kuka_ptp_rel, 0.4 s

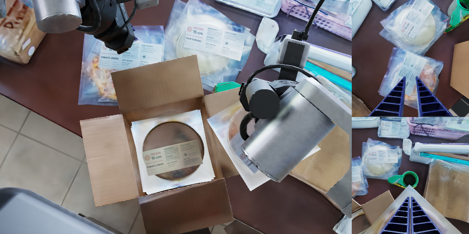R joints -91 -69 79 -116 -71 66 -25, 447 -166 250, 46 8 -88, 18 -98 1, 5. L joints -65 60 -58 -95 75 63 84, 467 144 173, 28 -29 -91, -71 -70 0, 21. Camera 192 -89 1004, 18 9 -98, 44 -90 0

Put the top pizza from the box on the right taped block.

R: PTP_REL {A1 8.09, A2 -4.66, A3 -5.75, A4 21.37, A5 -15.23, A6 -8.16, A7 -42.14}
R: GRIP(0.0)
L: GRIP(20.3)
